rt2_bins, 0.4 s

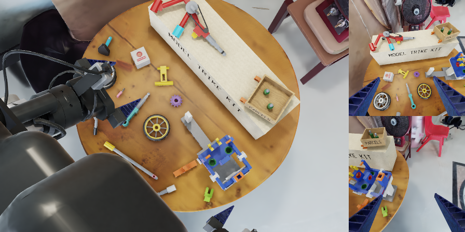R 244 -214 211, 81 14 -57, 16 -99 -1, 103. L 245 222 304, 82 -12 -57, -14 -99 0, 103. Camera 166 -33 1312, 11 12 -99, 74 -67 0

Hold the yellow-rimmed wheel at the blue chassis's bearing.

0 128 128 128 128 128 128 0 128 122 113 142 138 102 0
